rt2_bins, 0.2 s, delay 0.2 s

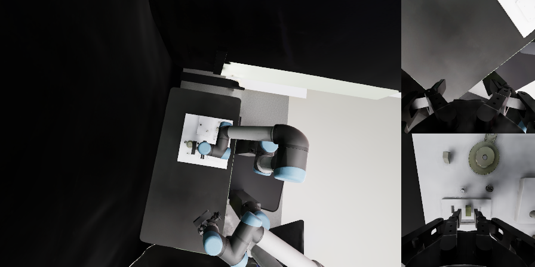R 419 -141 55, -1 0 -100, 1 -100 0, 26. L 326 253 293, -1 2 -100, -67 -74 -1, 85. Camera 434 -82 1293, 2 -14 -99, -99 -16 0

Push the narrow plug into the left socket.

0 162 141 127 128 128 116 177 128 128 128 128 128 128 0
